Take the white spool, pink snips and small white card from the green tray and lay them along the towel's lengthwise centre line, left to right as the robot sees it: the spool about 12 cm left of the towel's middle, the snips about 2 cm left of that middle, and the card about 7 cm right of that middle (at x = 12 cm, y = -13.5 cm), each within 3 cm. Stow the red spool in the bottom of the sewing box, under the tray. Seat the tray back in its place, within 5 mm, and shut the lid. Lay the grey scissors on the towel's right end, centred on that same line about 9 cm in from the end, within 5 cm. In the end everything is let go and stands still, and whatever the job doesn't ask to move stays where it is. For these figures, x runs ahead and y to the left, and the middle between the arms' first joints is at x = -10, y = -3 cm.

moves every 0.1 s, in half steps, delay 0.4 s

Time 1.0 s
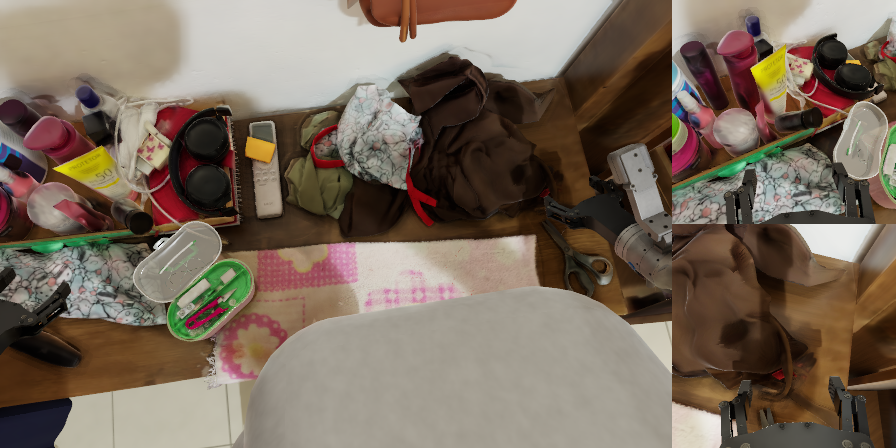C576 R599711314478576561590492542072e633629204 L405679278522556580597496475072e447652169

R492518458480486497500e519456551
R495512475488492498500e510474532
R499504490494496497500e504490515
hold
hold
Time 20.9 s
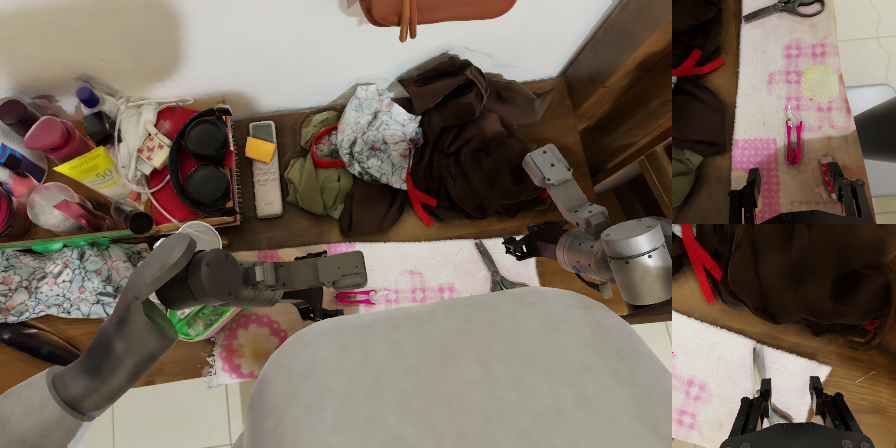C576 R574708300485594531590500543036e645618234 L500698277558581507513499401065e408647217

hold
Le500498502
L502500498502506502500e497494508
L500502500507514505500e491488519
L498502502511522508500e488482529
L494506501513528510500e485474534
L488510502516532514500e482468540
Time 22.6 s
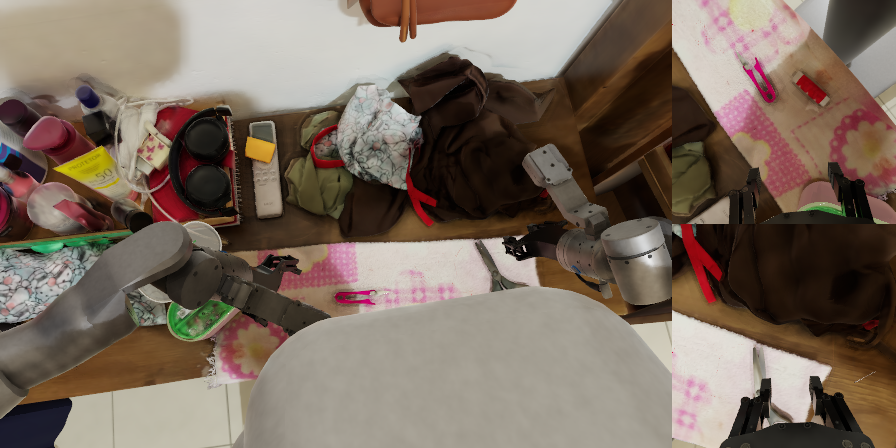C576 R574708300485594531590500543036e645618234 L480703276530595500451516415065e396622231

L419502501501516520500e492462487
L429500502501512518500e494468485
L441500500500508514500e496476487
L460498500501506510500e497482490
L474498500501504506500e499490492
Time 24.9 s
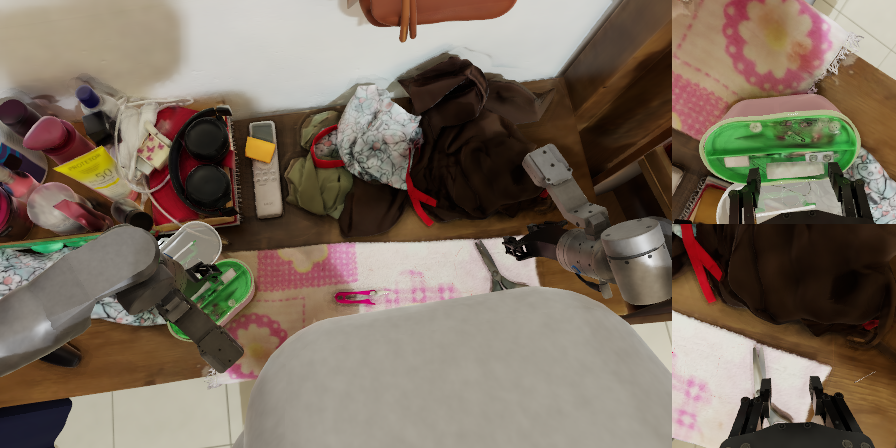C576 R574708300485594531590500543036e645618234 L449708275500600500427500432065e393607229

L500500500
hold
hold
hold
L500498500500500500479
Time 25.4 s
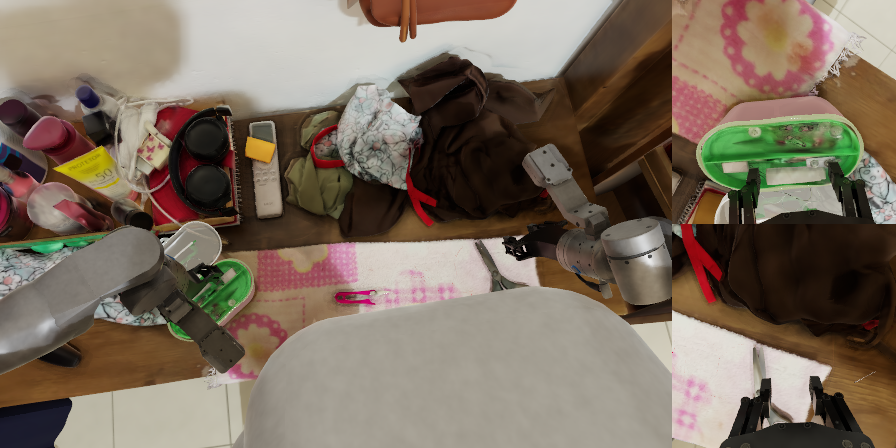C576 R574708300485594531590500543036e645618234 L450710275500600500427500432066e393606231

L500500500500500500479
L502500500500500500486
L502500500500500500495
L502500500500500500495
L502500500500500500495
L504480501500500500505
L504460499
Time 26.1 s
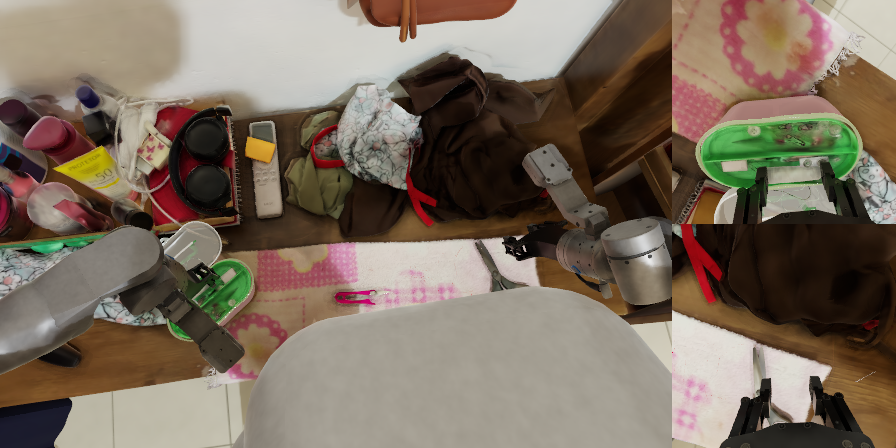C576 R574708300485594531590500543036e645618234 L449710275500600500427500432051e393606231

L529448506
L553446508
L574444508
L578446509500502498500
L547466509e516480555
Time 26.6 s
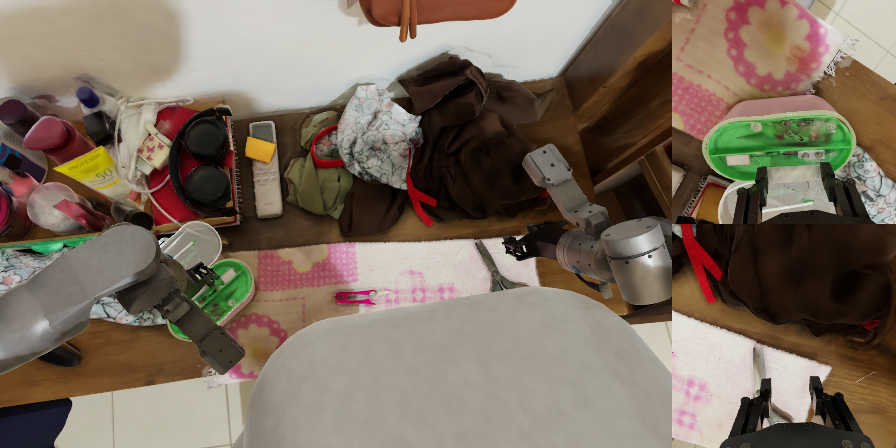C576 R574708300485594531590500543036e645618234 L451704275499600499428499431051e393605232

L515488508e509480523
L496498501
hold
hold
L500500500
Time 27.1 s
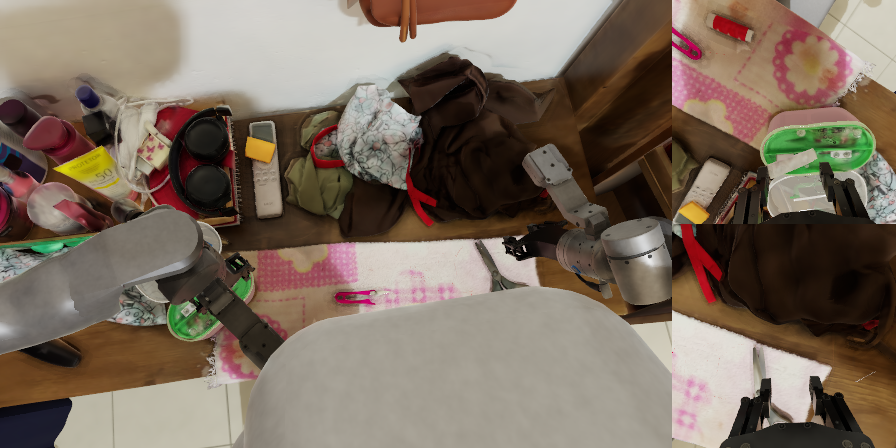C576 R574708300485594531590500543036e645618234 L465694276501600499427500432047e396603242

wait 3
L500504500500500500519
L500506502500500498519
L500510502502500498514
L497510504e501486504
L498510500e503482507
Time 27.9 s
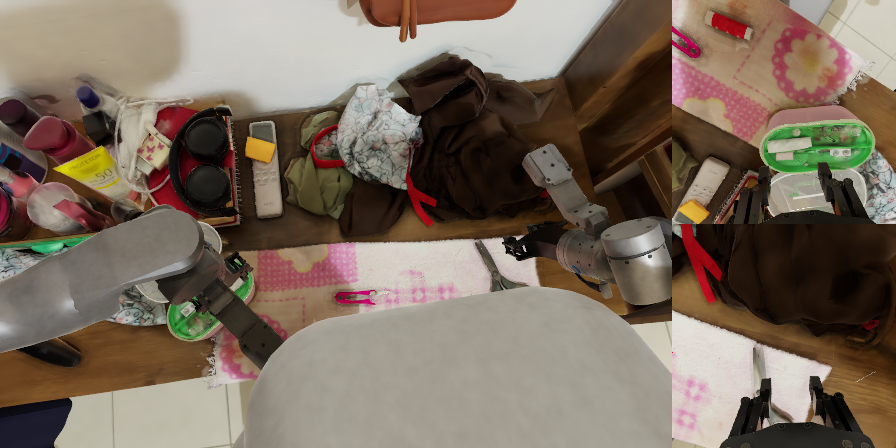C576 R574708300485594531590500543036e645618234 L465694276501600499427500432052e396602243

L495508503502500500500
L495510503
L497510504502500498500
L498510502
L498510502e501486504
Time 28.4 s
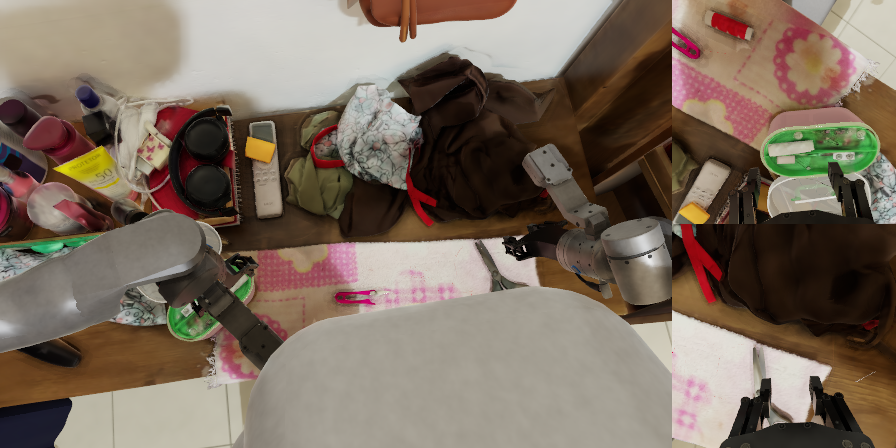C576 R574708300485594531590500543036e645618234 L465697276502600500427501432065e396600244

L498510502500500498500e503486507
L495508503
L495510503502500498500
L497510506
L498510502
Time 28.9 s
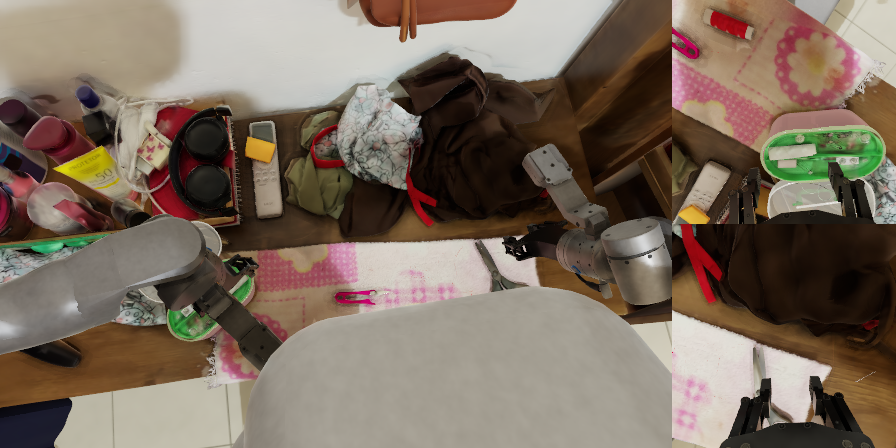C576 R574708300485594531590500543036e645618234 L465699277503600501426503432065e396600244

L498510502
L498510502502500498500
L498510502
L498510500
L498512502
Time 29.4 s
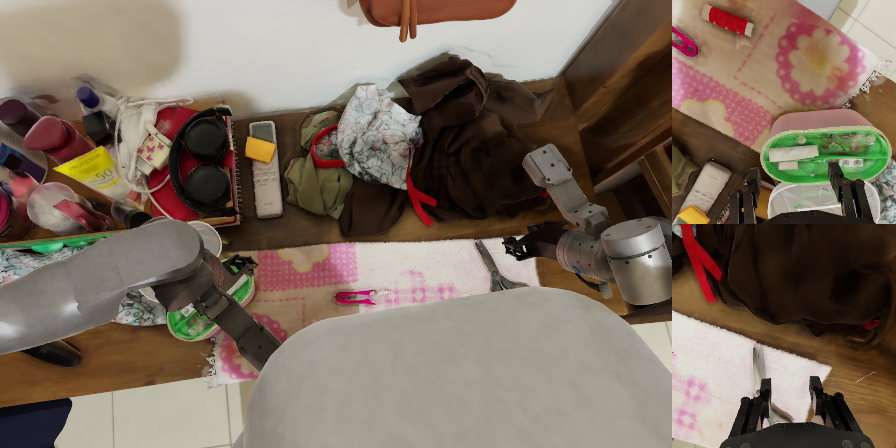C576 R574708300485594531590500543036e645618234 L464701277504600502426504433065e396599244

L498512502502500498500
L498510502
L498510500
L498510502
L498510502502500498500
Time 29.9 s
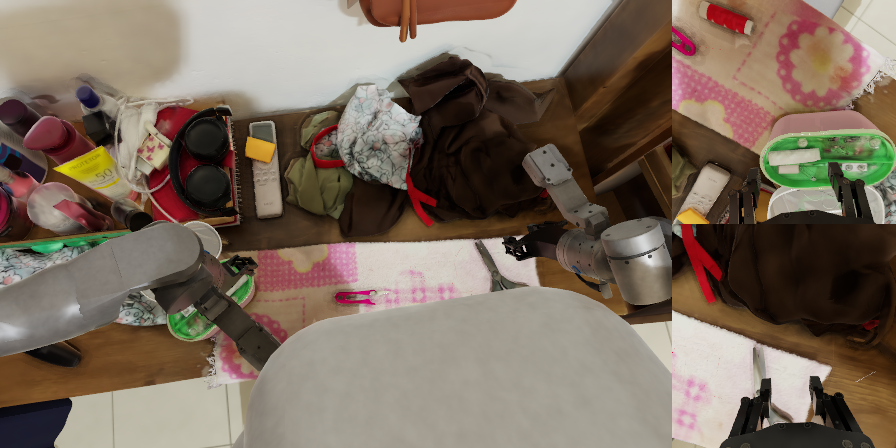C576 R574708300485594531590500543036e645618234 L464703278505600504426507433065e396600243

L498510502e497512490
L498510500
L500510502
L499510504
L500508502
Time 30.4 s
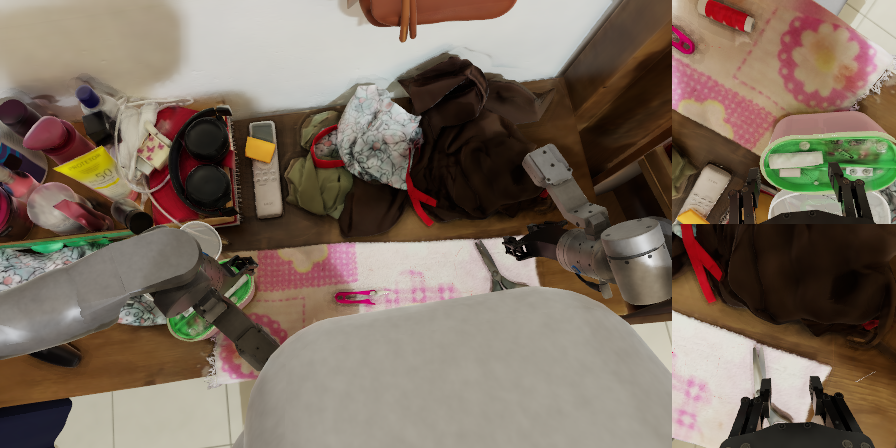C576 R574708300485594531590500543036e645618234 L464705278506600505426508433065e396601243

L498508502
L498510502
L500510502
L500510500
L498510500e499512496
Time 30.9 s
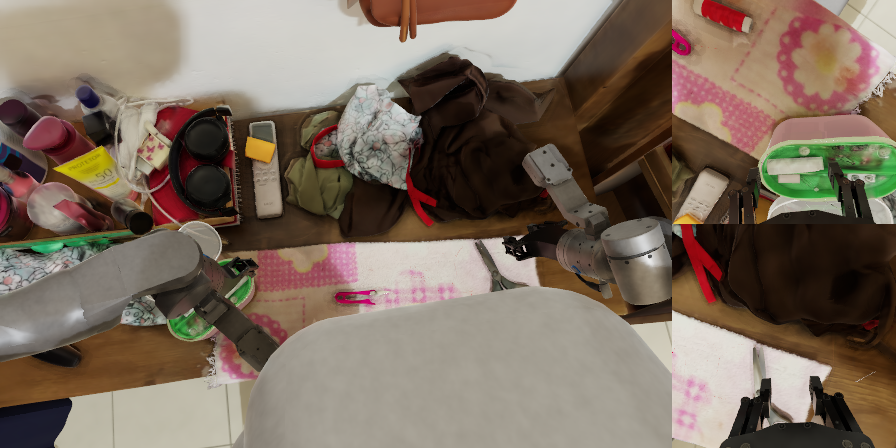C576 R574708300485594531590500543036e645618234 L464707278506600505426508433065e396603243

L498510500e499512496
L500506502
hold
hold
hold
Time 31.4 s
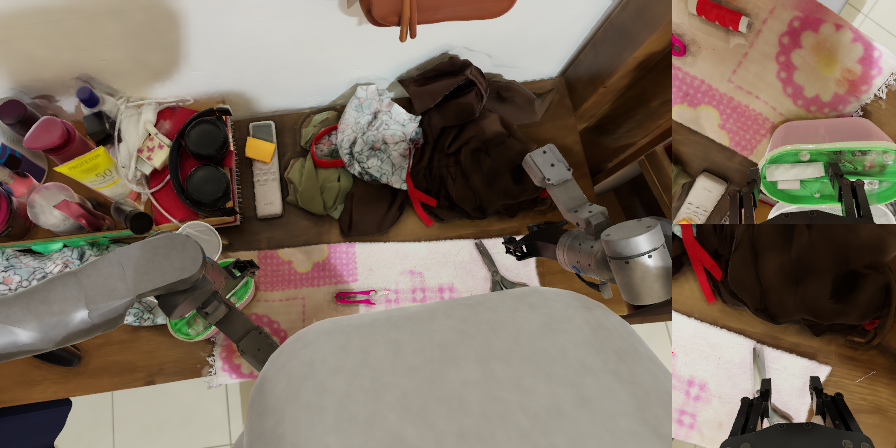C576 R574708300485594531590500543036e645618234 L464710278506600505426508433065e396604243

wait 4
L500500500500500500479
L500500500500500500479
L500500500500500500486
L498500498500500500494
L498500498500500500494
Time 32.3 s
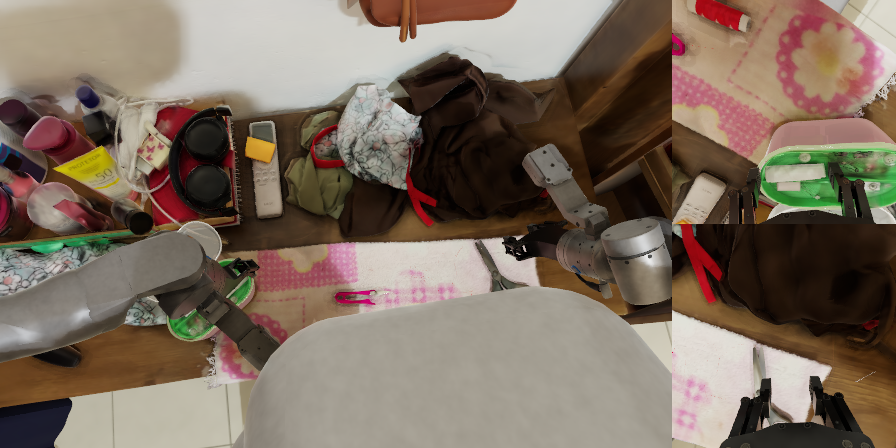C576 R574708300485594531590500543036e645618234 L464710278506600505427508433059e396605243

L498500498500500500494
L507478497497498504504
L512458498493498505500
L523462507
L519480511502500502500
L518488503
L518490503500500502500
